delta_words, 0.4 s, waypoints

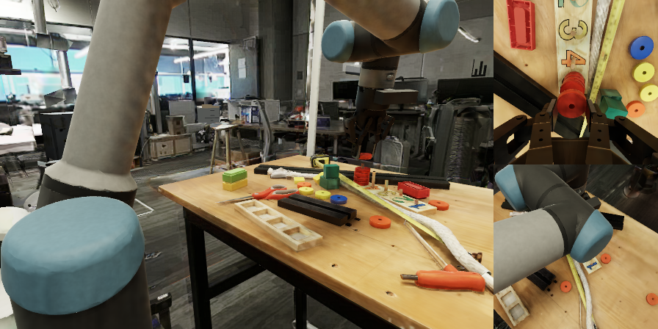R 288 143 726, -5 98 17, -95 1 -32, 33. Camera 244, -1 23 97, 100 3 0

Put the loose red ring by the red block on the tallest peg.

R left 2 down 16 near 1 tipaway 0 close 12
